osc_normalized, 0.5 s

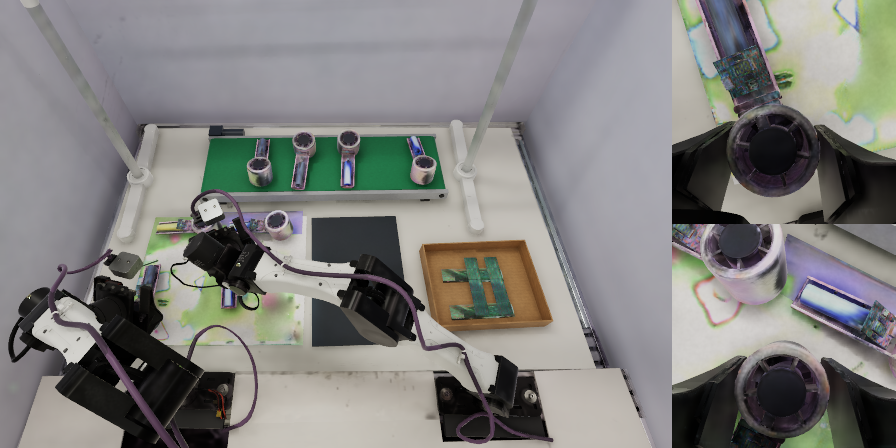R 306 254 41, 76 34 -56, 46 -88 9, 59. L 146 407 48, 62 -21 -75, -22 -97 8, 59. Camera -113 9 851, 52 0 -86, 2 -100 2

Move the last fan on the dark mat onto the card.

[0.001, 0.002, -0.015, 0.000, 0.000, 0.000, -0.12, -0.005, 0.002, -0.020, 0.000, 0.005, 0.000, 0.57]
